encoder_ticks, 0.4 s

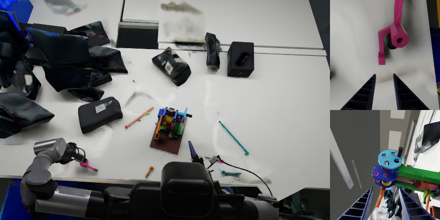R joints -7 -55 74 -128 -77 -64 -72, 307 -94 237, 93 30 23, 26 -5 -97, 50. L joints -30 104 -65 -85 -66 -47 34, 239 574 63, -1 -2 -100, -94 34 0, 35. Camera 55 48 1298, 38 0 -93, 4 -100 2
1964,1417,2891,589,1178,1315,1223,50,1707,3232,1311,1084,1298,1518,2436,35

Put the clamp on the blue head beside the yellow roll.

1964,1417,2891,589,1178,1315,1223,51,1706,3224,1310,1084,1291,1520,2429,36
